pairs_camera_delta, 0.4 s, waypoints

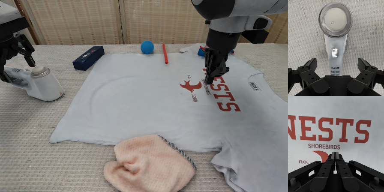R 206 -55 480, 2 74 67, 1 67 -74, 1. L -396 -77 490, 3 74 67, -26 65 -71, 85. Camera 346, -3 -74 -67

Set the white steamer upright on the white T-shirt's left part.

R: position x=+0 y=+0 z=+0 rotation rx=-0.2 ry=+0.0 rz=-0.1 grip=-1 | L: position x=-2 y=+4 z=+9 rotation rx=+0.1 ry=+0.0 rz=-0.1 grip=-40
